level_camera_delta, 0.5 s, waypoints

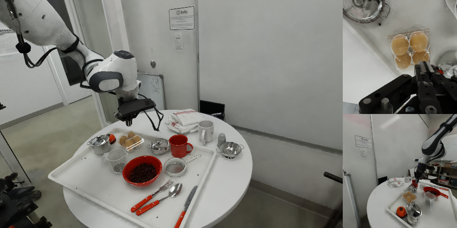R -238 415 749, -19 95 26, -85 -2 -53, 0. Camera 598, -4 46 89, 100 9 0

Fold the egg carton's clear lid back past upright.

R521586500532498518500
